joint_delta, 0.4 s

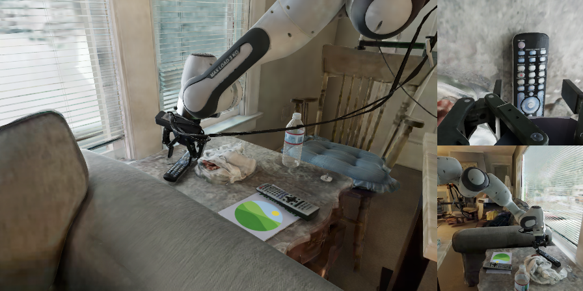R joints 24 78 -17 -61 29 149 76, 776 175 64, 23 6 -97, 94 23 24, 70. Camera 219 794 491, 50 -76 -41, -83 -55 1

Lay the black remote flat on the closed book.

R495531497542494489512499
